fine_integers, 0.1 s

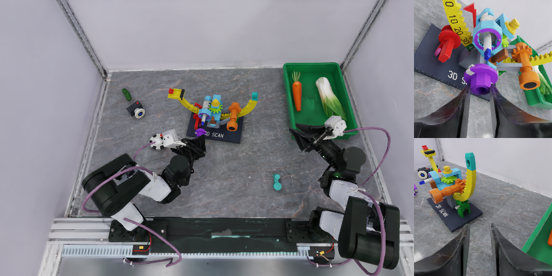R 295 -234 202, 75 64 15, 65 -76 0, 24. L 308 91 117, 99 -16 -5, -8 -73 68, 23. Camera -149 24 948, 48 4 -88, 1 -100 -4
29470,-23395,20218,-16551,-6117,-19245,2449,30769,9121,11730,18383,5561,16379,2332

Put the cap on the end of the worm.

29469,-23369,20218,-16553,-6120,-19228,2438,31436,8865,12710,17843,5579,16434,728
